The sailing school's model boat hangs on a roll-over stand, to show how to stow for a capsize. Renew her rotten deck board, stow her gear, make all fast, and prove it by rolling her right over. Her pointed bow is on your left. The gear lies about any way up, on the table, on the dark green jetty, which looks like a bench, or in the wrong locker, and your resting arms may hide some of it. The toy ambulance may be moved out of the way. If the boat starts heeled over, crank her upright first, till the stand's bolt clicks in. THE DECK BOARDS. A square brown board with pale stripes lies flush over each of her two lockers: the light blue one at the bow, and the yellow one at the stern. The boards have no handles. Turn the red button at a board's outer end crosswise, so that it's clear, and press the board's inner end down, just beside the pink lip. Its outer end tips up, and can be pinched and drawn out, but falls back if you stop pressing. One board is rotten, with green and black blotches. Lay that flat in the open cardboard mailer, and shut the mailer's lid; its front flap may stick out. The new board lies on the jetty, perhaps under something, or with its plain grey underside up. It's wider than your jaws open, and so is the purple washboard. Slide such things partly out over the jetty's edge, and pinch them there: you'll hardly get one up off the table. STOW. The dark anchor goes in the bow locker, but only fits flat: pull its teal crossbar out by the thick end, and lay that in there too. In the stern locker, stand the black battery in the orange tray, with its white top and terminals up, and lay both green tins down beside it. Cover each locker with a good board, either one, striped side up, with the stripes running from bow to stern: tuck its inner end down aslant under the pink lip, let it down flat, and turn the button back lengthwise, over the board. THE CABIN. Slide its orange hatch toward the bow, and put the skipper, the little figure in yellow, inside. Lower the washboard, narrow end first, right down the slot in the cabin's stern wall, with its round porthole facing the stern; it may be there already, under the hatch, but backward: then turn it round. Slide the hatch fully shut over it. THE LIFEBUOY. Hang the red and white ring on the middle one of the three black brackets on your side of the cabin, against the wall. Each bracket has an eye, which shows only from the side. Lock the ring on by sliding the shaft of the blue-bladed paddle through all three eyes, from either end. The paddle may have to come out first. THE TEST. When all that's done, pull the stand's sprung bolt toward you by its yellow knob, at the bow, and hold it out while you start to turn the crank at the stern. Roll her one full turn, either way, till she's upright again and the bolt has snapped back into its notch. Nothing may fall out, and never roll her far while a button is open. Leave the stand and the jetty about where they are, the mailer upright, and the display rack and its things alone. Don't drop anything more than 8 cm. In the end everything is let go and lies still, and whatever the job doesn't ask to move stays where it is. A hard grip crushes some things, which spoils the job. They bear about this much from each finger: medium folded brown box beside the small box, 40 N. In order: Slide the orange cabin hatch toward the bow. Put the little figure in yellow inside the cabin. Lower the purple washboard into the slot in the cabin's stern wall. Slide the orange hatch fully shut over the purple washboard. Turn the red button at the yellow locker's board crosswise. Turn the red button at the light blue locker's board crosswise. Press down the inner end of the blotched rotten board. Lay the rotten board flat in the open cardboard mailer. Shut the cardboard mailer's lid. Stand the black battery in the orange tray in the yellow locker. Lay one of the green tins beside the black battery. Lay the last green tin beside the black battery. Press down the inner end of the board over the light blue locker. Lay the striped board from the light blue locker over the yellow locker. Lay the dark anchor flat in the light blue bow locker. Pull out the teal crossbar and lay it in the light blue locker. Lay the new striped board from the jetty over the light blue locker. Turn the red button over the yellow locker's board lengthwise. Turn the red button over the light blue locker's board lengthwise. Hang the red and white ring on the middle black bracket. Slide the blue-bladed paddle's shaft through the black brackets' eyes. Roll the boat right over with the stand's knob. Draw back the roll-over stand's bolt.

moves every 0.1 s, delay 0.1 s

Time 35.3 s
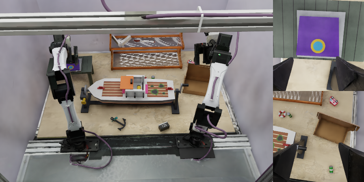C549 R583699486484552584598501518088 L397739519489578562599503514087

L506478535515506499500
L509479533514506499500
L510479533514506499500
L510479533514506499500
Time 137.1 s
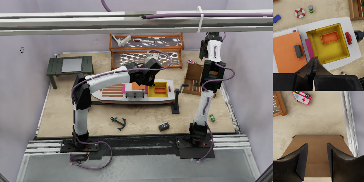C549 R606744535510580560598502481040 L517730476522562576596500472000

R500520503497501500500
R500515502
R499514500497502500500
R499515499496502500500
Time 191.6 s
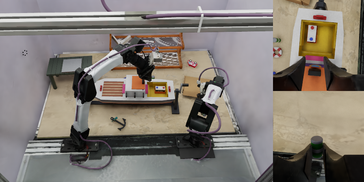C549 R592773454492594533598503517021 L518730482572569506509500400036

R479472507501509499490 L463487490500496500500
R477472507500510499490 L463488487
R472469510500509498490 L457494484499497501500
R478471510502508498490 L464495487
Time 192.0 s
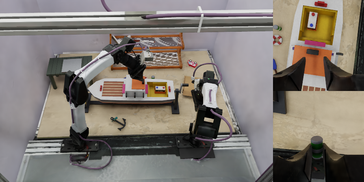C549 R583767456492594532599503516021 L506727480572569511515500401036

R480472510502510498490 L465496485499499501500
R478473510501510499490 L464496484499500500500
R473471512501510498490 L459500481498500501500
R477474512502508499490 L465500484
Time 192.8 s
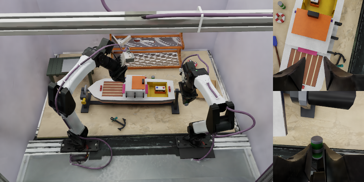C549 R564756460493595531599503513021 L482723474570569519525502403036

R477476515503509499490 L467503483497500500500
R475477516503510498490 L467505483497499500500
R469475518503509498490 L461510483496497500500
R475478517504507499490 L469508485496498500500
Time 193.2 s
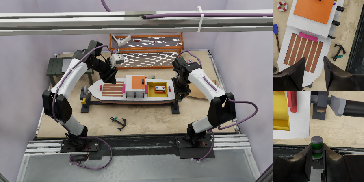C549 R557751462494595531599503510021 L472723471569569523529502404036

R475481518504508499490 L485504487497501499500
R475482519504509499490 L499503490497504499500
R470482522504508498490 L504505492496505499500
R474485520504507499490 L504505494496504499500
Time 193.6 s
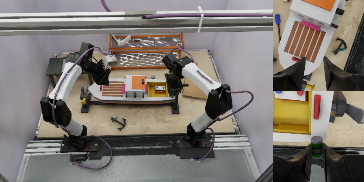C549 R545747466495595531600503507021 L463724469567569527535503406036

R483492519504507498490 L504504494496504499500
R490497518504507498490 L504504494496504499500
R491499519505506498490 L504504495496503499500
R490499519505505499490 L503504497497503499500
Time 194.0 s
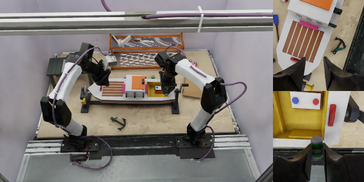C549 R539748469497596529600502504021 L463724468567569525534502406036

R490497520506505500490 L502503499
R490495520507504501490 L501503501
R490494520507504501490
R490493520508503501490
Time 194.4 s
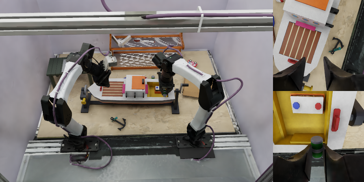C549 R538751471499596528600501501021 L464725467569569522531499405036

R490494520507503500490
R491493519507503500490
R493492518507503500490
R495490516507502500490
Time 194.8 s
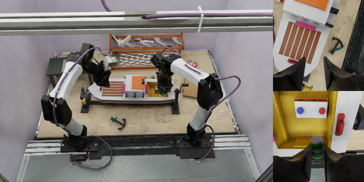C549 R536752473499596528600501500021 L464725467569569522531499405036

R496489515507502500490
R496489514507502500490
R496489514507502500490
R497490512506502500490
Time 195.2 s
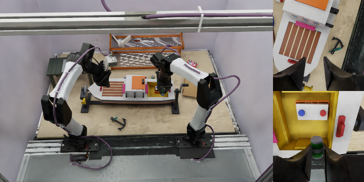C549 R535751474499595530600501500021 L464725467569569522531499405036

R499494508504501500490
R500498503
hold
hold
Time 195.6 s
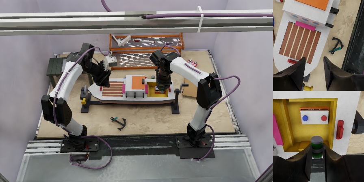C549 R535749477499594534600501498021 L464725467569569522531499405036

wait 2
R500510499
R500518499
R500526499
R502530496
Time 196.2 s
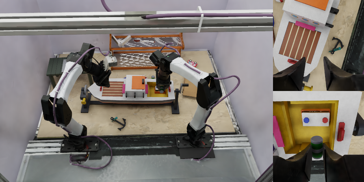C549 R534751477499594535600502498021 L464725467569569522531499405036

R502525497
R501521498
R500518498
R501517497
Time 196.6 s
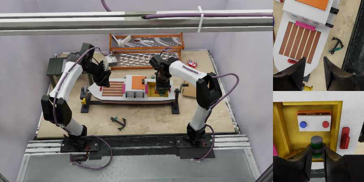C549 R535757477499594535600501498021 L464725467569569522531499405036

R502516496
R502515496
R503516495
R503516495
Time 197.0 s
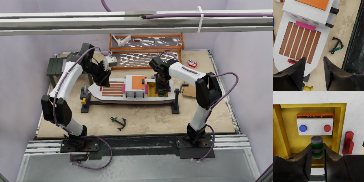C549 R534760478499593536600502498021 L464725467569569522531499405036

R503514495
R503511495
R503508495
R503508494
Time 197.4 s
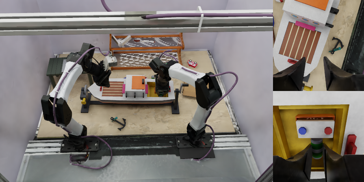C549 R534762478498593536600502498021 L464725467569569522531499405036

R504509494
R504507494
R502504496
R500501498
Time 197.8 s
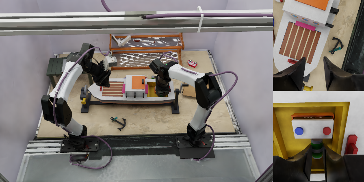C549 R535764477500594535600501498021 L464725467569569522531499405036

hold
hold
R500500499500500500514
R500499499499500500509
R500499499499500500508
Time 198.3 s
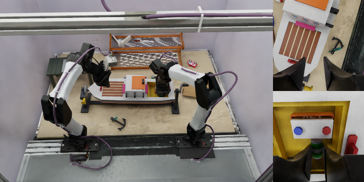C549 R535764476500594534600501498026 L464725467569569522531499405036

hold
hold
hold
R500488500
R500477500
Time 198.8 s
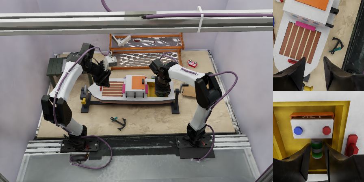C549 R535764476500594534600501498030 L464725467569569522531499405036

R500466500
R499459502
R501460499
R503461497
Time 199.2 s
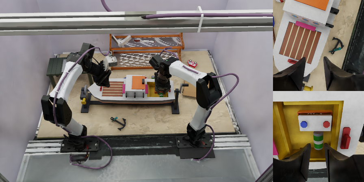C549 R534755477499594535600502499030 L464725467569569522531499405036

R502470511503495501522
R501478526506489503523
R501488526506488503517
R499492538509485504500
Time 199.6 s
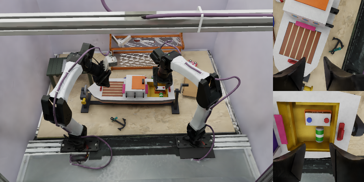C549 R534747479496593537600503503051 L464725467569569522531499405036

R494491547513483506500
R492491544513484507500
R491493549514483508500
R489495551516481508500
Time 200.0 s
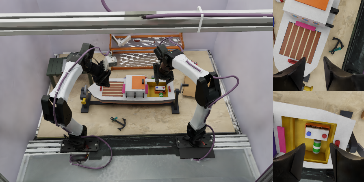C549 R534747488488591541599507514052 L464725467569569522531499405036

R490496545514484507500
R490501548515483507500
R490505549515481507500
R492506543513483507500
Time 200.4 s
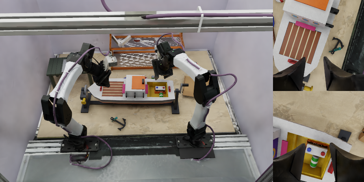C549 R532747499477585547595511528052 L464725467569569522531499405036

R492510545514482507500
R490512546516481508500
R490508539515483507500
R490511541516482507500
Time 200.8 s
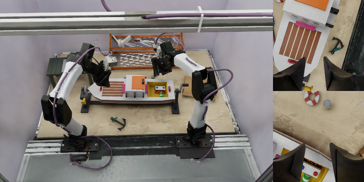C549 R531751508466580549591513541052 L464725467569569522531499405036

R489512543518480508500
R488515546520477510500
R490519545520477510500
R491511534517481508500
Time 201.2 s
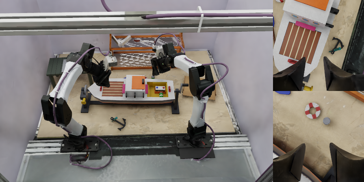C549 R529759519452572551581514557052 L464725467569569522531499405036

R490506529518481508500
R489502526519481509500
R491502523518483508500
R494507519516483507500
